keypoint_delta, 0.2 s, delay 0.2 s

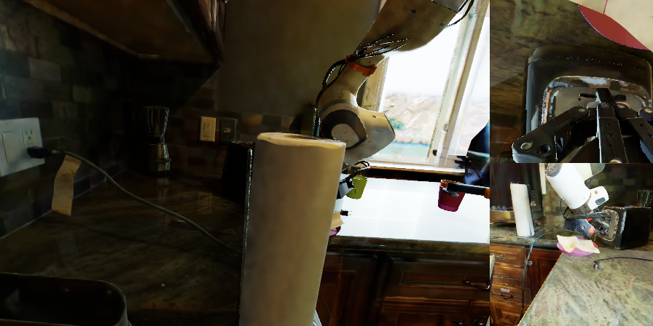R 150 237 727, -57 68 46, -62 1 -79, 0. Camera 309, 2 22 97, 100 -8 0

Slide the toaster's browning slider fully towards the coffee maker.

R501509506499502499494501492
